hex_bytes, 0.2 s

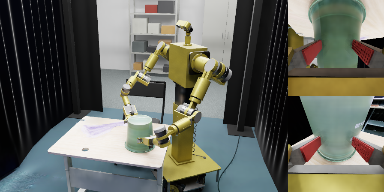R -59 855 1692, 31 39 -87, -94 0 -34, 76. L 6 853 1515, -31 39 87, -94 0 -33, 73. Camera 959, 0 34 94, 100 0 0

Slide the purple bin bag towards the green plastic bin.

8327EC7628127D37570077C781978381F85C882015
